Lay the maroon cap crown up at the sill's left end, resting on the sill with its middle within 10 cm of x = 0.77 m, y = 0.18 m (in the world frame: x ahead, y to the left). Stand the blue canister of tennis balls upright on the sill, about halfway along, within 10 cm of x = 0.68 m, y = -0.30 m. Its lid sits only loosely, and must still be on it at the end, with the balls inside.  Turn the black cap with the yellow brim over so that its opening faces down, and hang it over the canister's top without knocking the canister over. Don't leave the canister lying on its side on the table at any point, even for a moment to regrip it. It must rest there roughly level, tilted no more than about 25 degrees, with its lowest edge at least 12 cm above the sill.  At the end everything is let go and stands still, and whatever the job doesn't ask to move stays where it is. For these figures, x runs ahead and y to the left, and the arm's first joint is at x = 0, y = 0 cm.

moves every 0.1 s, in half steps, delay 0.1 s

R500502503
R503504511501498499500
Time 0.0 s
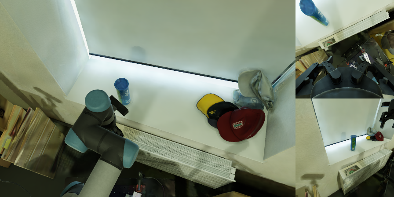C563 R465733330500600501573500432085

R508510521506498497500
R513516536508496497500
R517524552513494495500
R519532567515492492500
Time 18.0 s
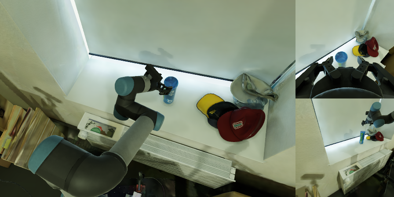C563 R530741397566562543556498417085

R654578532467542521500
R668588525463546523500
R680596515460550523500
R687600502457552523500
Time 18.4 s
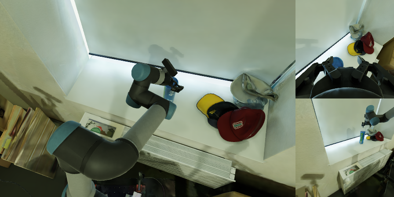C563 R547750402565572524542491410085

R691604489455554521500
R689604474454556520500
R684604461454556520500
R676602446453554519500
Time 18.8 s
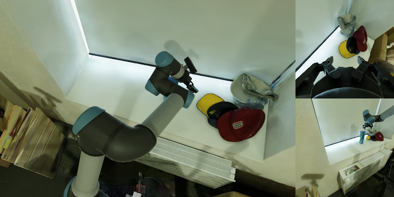C563 R570762402561579496523478405085

R666598436454552517500
R655592425452548516500
R640584420455544513500
R626576418458540513500
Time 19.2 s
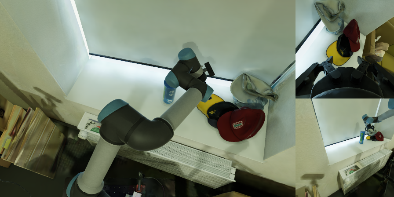C563 R591773395551580468504460408085

R609568418461536510500
R594560423465530508500
R575550431471524508500
R559540443475520507500
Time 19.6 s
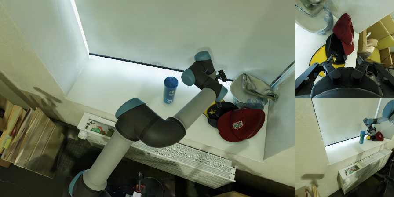C563 R605781385541575448492446416085

R542528458482514505500
R526520472489508503500
R515512484493504502500
R507508490
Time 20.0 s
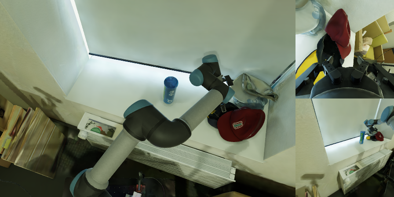C563 R610785380535571440488439421085

R503506494
R501504496
R500504497
hold
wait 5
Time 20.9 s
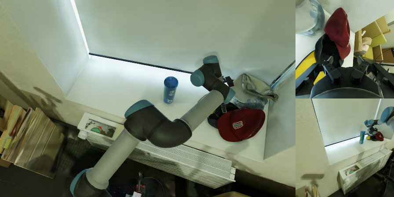C563 R611786379535571438488438422085

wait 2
R504510496497500500460
R510518490496502499460
R514528485494502497460
R516534482494502497490
